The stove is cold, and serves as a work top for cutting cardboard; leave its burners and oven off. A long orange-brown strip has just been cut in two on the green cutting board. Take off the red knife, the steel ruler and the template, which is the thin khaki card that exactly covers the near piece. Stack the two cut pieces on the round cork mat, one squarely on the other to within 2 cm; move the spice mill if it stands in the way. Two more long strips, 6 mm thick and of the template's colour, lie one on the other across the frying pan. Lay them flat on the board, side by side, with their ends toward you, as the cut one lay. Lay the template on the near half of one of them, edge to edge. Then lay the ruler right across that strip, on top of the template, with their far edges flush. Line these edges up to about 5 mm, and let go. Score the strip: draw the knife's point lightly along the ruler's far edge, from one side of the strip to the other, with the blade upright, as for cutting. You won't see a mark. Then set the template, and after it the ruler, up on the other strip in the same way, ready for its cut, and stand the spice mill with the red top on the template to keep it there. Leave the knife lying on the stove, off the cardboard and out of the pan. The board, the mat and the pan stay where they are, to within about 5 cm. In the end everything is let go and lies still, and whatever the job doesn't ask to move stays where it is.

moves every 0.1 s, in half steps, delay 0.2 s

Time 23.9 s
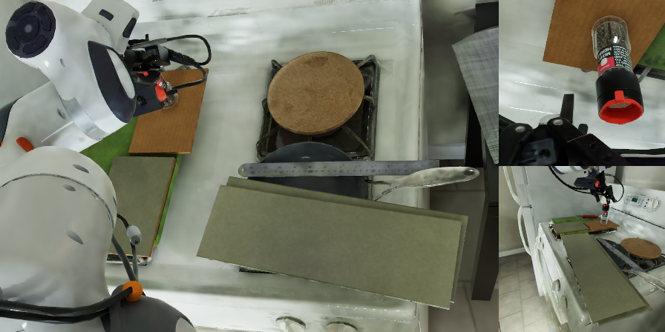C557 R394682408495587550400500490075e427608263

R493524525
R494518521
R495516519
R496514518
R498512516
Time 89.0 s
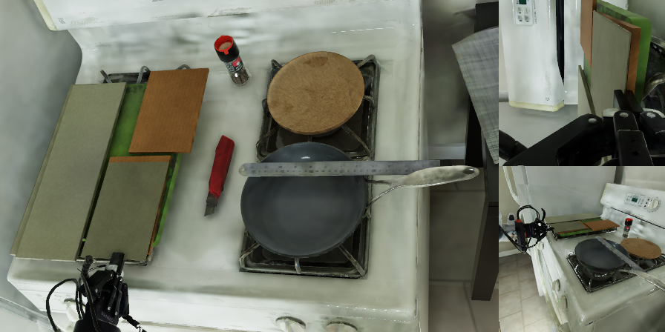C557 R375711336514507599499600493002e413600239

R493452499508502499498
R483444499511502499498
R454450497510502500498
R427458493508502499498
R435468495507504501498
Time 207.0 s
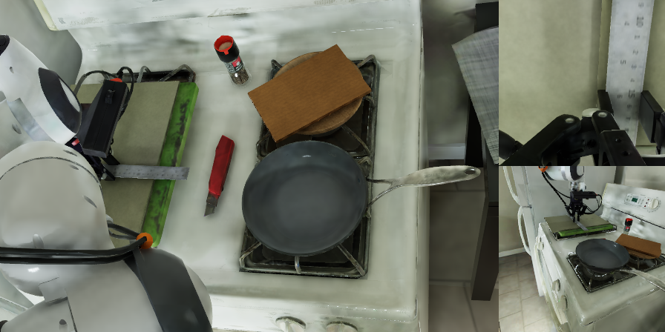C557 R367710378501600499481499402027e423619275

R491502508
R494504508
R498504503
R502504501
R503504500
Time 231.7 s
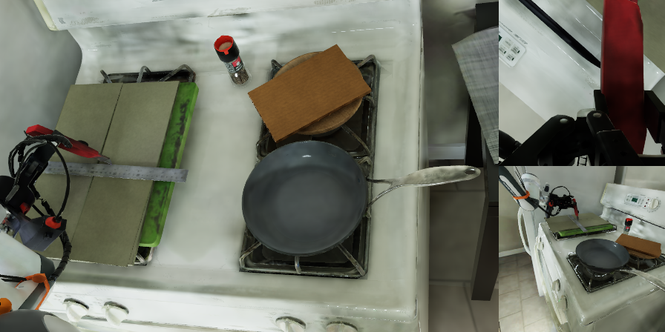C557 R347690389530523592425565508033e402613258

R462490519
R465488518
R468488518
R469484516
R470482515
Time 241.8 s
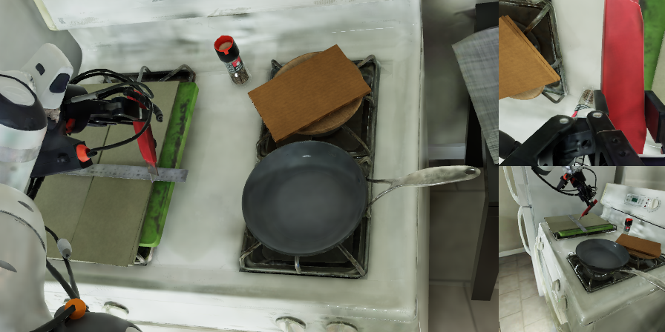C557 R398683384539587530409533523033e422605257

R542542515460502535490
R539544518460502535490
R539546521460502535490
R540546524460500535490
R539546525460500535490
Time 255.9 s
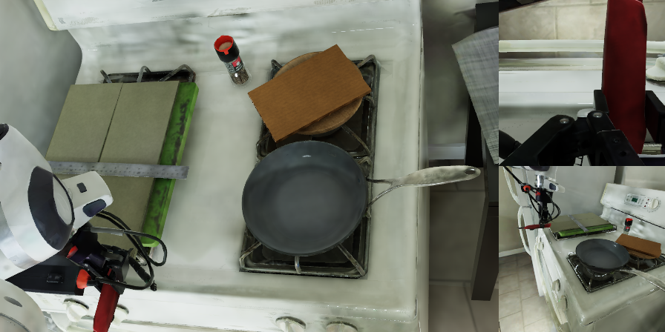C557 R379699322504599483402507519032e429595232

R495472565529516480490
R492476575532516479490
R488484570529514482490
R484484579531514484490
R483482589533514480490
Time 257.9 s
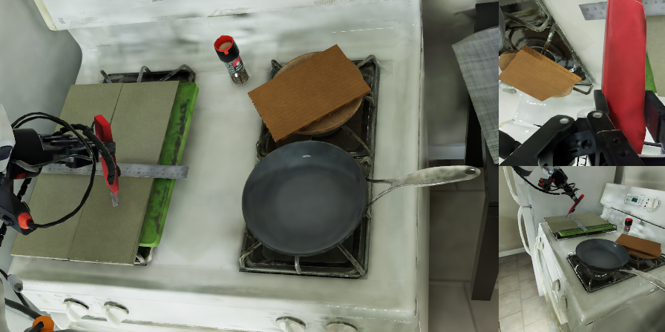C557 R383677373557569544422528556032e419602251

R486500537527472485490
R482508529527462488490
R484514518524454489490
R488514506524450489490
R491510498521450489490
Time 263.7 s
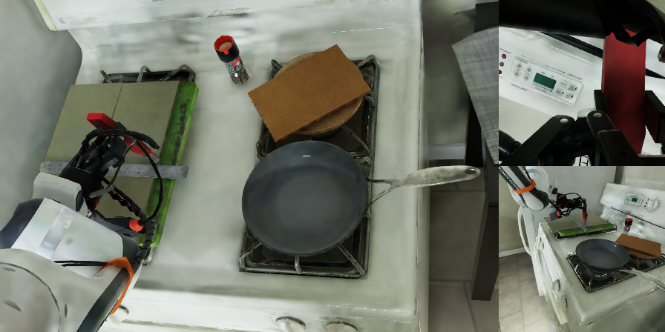C557 R381685384521525594408537510032e424599246

R498504503
R498504503
R498504503
R498504503
R498504503
hold
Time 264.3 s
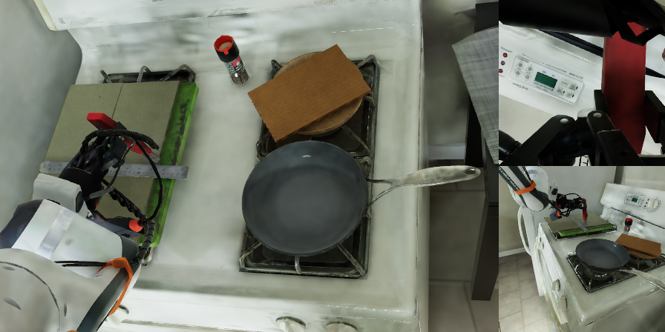C557 R381685384521525595408537511032e424600247

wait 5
R498502499
R496502499
R493502499
R490502500
R488502499
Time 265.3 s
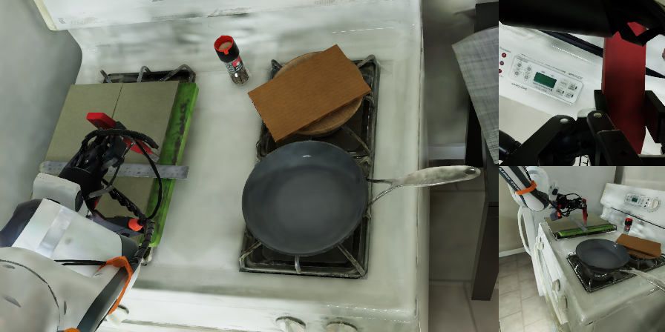C557 R380685384521525595408537511032e423600247

R487500500
R487498500
R484498500
R484496500
R483496502
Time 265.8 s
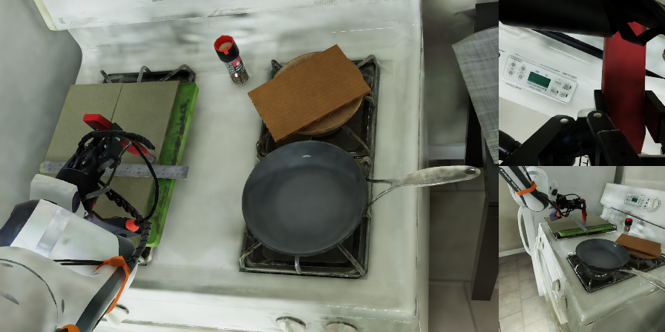C557 R378686385520525595408537509032e423601248

R483496502
R483494502
R483494502
R480494502
R480492502
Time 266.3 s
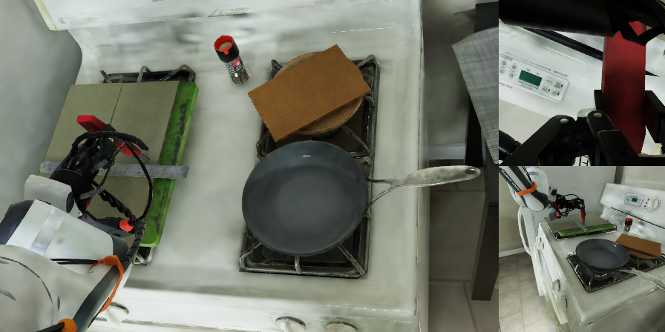C557 R374687385519525595407536509032e421601250

R479492504
R479492504499504494490
R479492504499504494490
R479490504499504494490
R479490504499504494490
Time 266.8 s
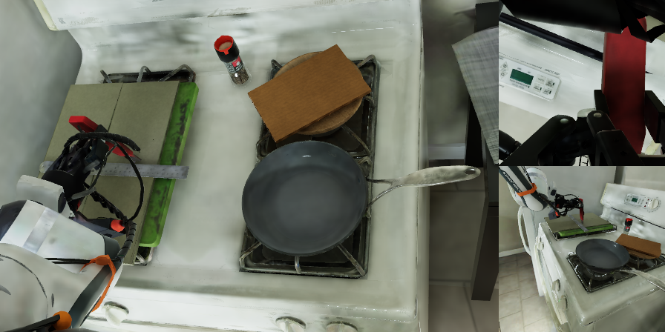C557 R369687386518525595407535509032e420603252

R479490504499504494490
R479490504499504494490
R479488504499506494490
R479488504499506494490
R479488504499504494490
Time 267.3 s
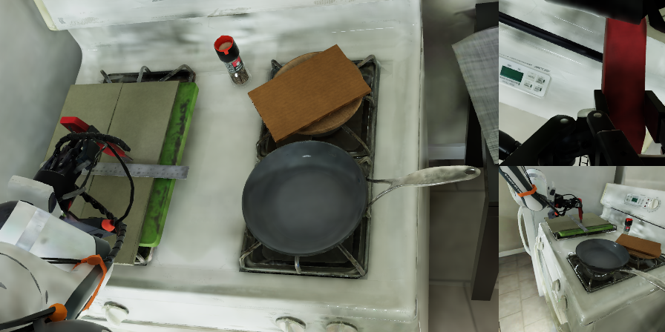C557 R365687387518525595407536509032e418604254

R481488505499504494490
R482488504499504494490
R482488504498506496490
R481488505498506496490
R479486504499504494490
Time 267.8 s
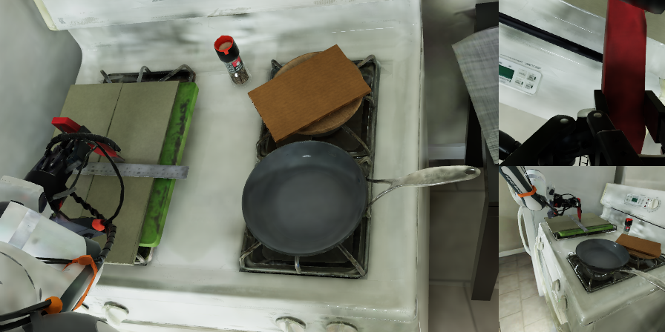C557 R360688388518526595407535509032e416606255

R481486505499504494490
R482486504499504494490
R482486504499506494490
R481486505499506494490
R479486504499506494490
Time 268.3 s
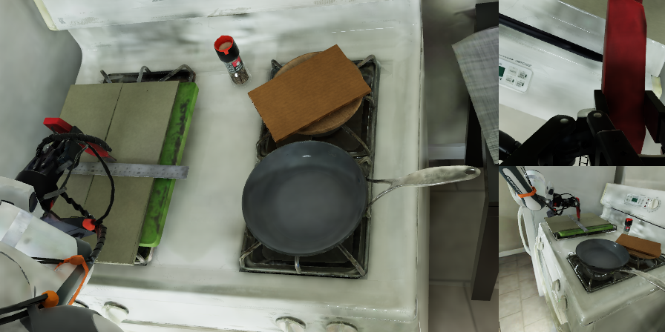C557 R356688389518525595407535508032e414607257

R482486504499504494490
R485486503499504494490
R489486504498504496490
R490486503498506496490
R493484502498506496490
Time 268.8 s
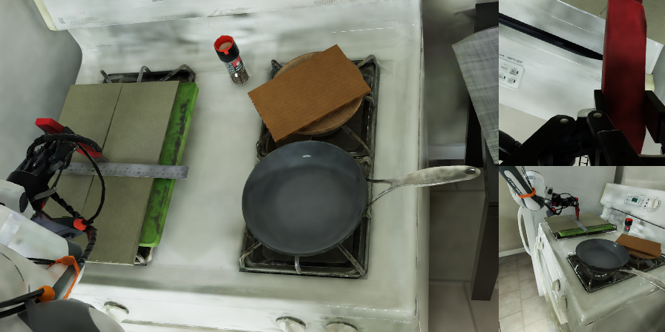C557 R352688389518525595407536508032e413609259

R492482501499504494490
R494478501499504494490
R494474501499504494490
R497468500498504496490
R499462502499504494490
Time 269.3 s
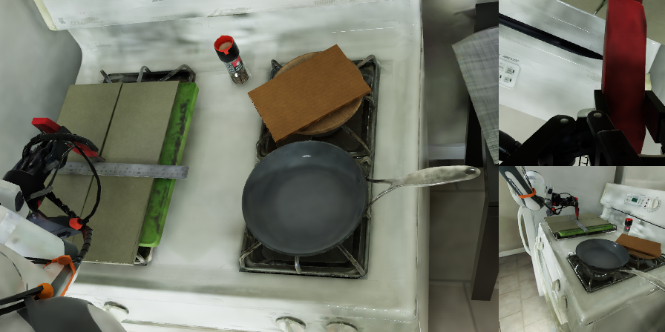C557 R350688390518525595407536508032e412609259

R502456501499504494490
R503452502499504494490
R504454501498504496490
R507458498498504496490
R507464495498504496490
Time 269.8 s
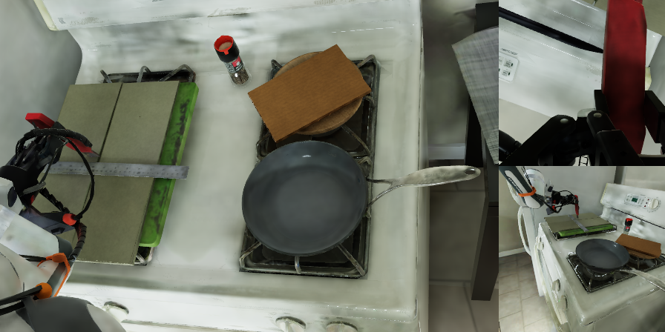C557 R349684391519525595407536509032e412610259

R508468493498504496490
R509472492498504496490
R509472492498504496490
R509472492499502494490
R509472492499502494490
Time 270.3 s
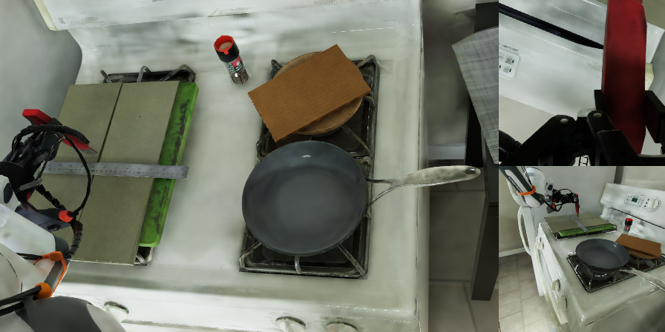C557 R349684392519525595407535509032e412609259

R509474492
R511482493
R509492495
R508502496
R507506495
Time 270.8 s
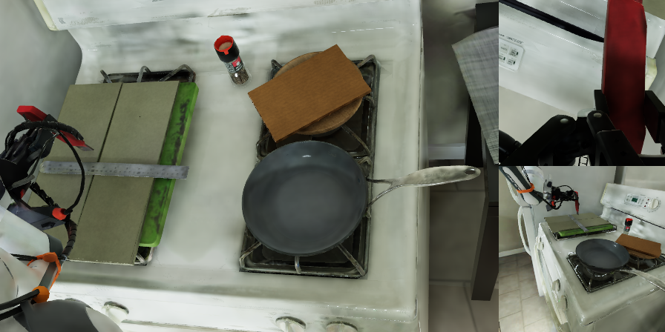C557 R349679391520525595408537510032e413608258

R504506495
R501502498
hold
hold
hold
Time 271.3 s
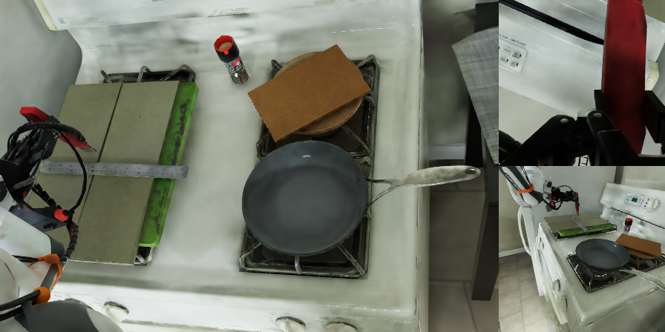C557 R350680391521525595408538510032e413608258

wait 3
R506494499499502502490
R514488498
R539484495491510505490
R562482493485518509490
R581486490479524511490
R591492488477526513490
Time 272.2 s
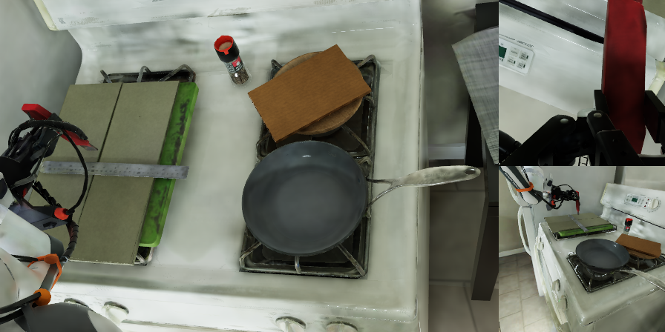C557 R354678391525528593408536514032e415607256

R577498489479522511490
R577502489479522511490
R580506489477522513490
R569506490479520511490
R575504493477522513490
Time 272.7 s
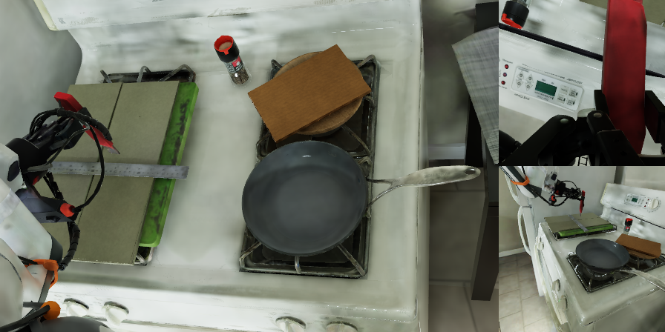C557 R373677389539543581409530528032e419603253

R580502492476524514490
R572500493480522512490
R578498495479522511490
R581500495477524513490
R567500496479520511490
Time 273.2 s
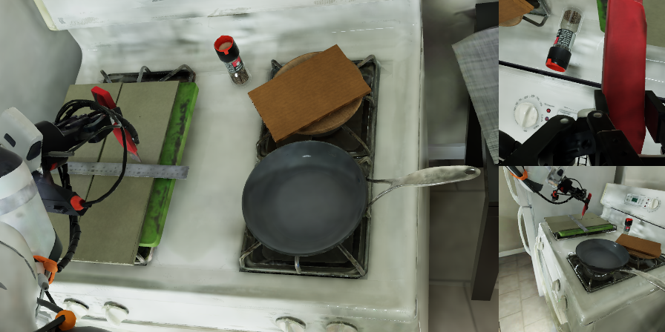C557 R388678387546558567412527538032e423602251

R560504501474516513490
R557508502469512516490
R549516506463504521490
R542520508460498525490
R534524512459492526490
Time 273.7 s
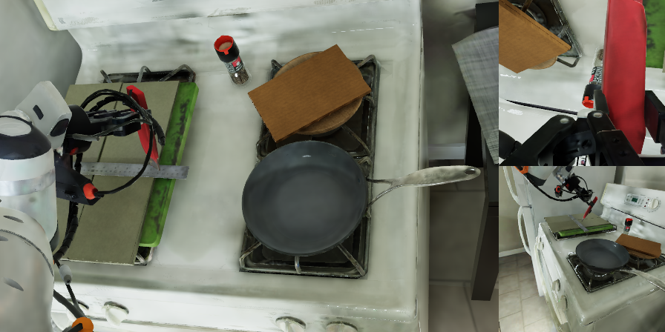C557 R400681384545574549413525542032e426601251

R527526514458490528490
R523530516459488529490
R521532519456488529490
R522536520456490529490
R520536520455490528490
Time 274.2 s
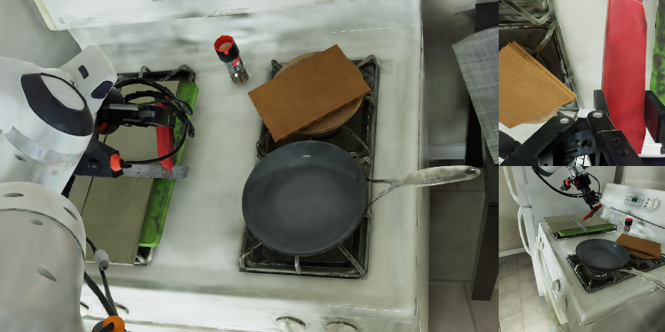C557 R407686382529592527407520531032e430602254

R518536522456490529490
R517536524456490529490
R519536525455490531490
R519536525455490531490
R519540528458492531490
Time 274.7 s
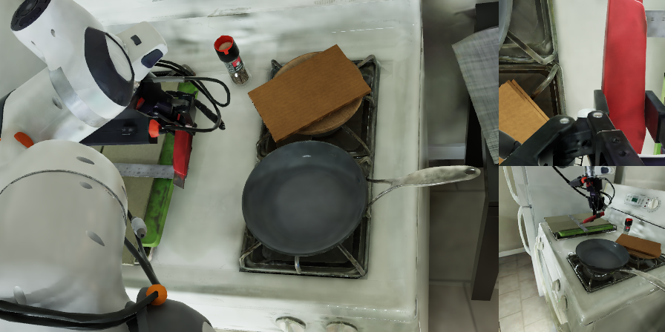C557 R413693380512599500403512522032e434608264

R518544529461492530490
R509556530470494525490
R504568531478496518490
R498582529487498513490
R493588525494500508490
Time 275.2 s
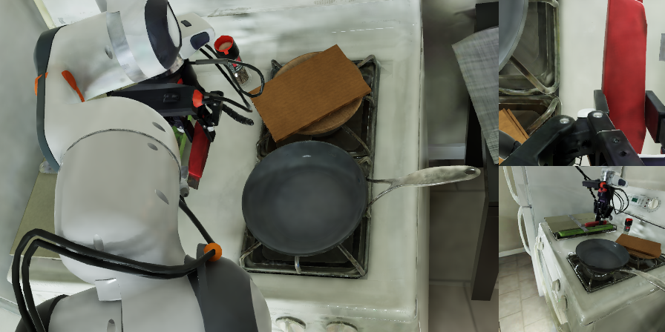C557 R418700380499598480401503516032e437617276

R493564522496500505490
R493558525
R495554526
R496554528506502502490
R499542524506502502490
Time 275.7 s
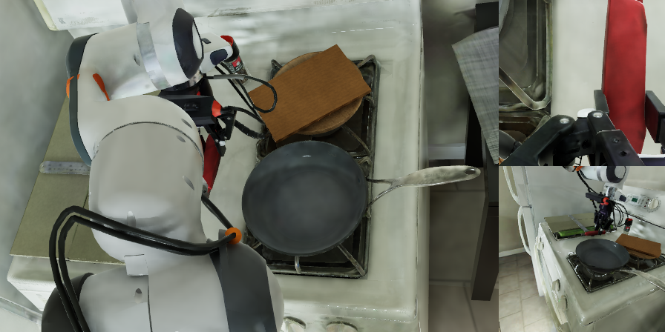C557 R417714380497597474401501516032e438624281

R498540522
R502536520
R502536520
R504534518
R505534519
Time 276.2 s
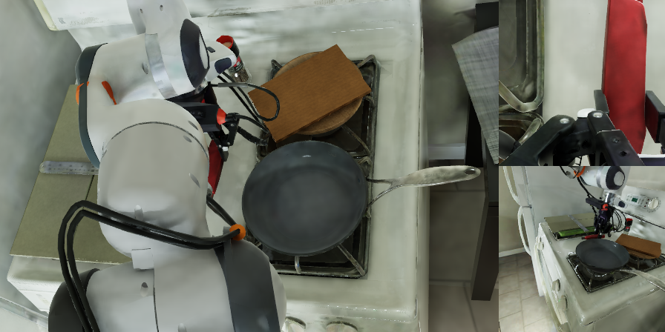C557 R416719381496597475401500516032e438626283

R505532519
R505532519
R505530519
R507528521
R508522519
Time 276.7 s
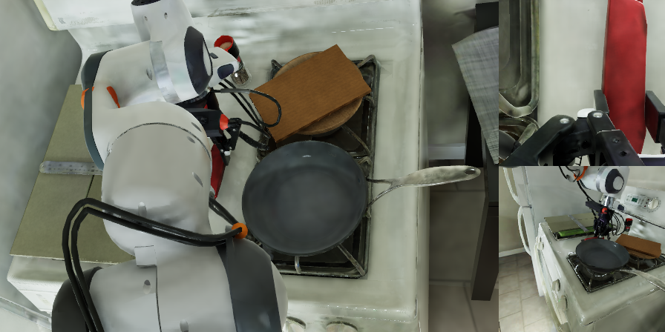C557 R416722381496597475401500516032e439626283

R508518519
R508514519
R508514519
R508514519
R508512516
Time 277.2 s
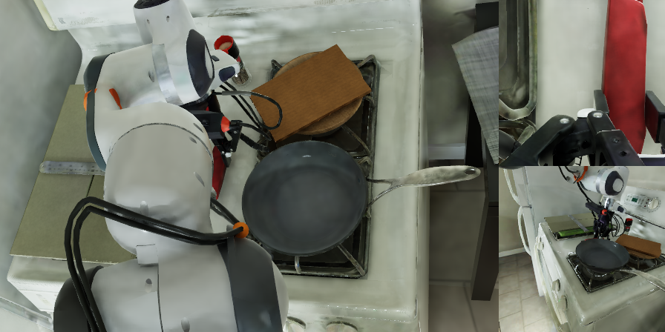C557 R416723381496597475401500516032e439627284

R506510512
R502506507
R499500504
R499500504
R499500504
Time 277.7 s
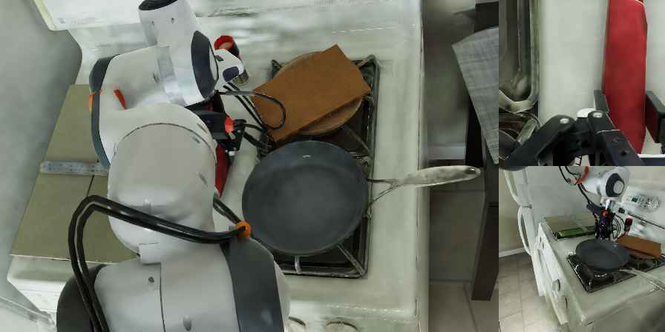C557 R417725383496597477401500517032e439627284

hold
hold
hold
hold
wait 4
R500500497500498500514
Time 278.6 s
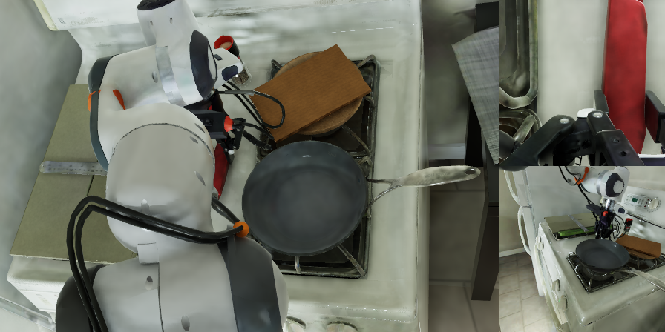C557 R417725383496597477401500516032e438628284

R500500497500500500514
R500500497500500500514
R501500498500500500508
hold
hold
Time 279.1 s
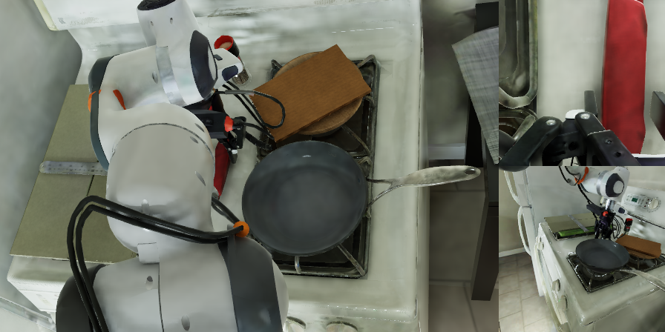C557 R417725383496597477401500516046e438628284

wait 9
R501486498
R501474498
R500440497
R500410497
R499380492
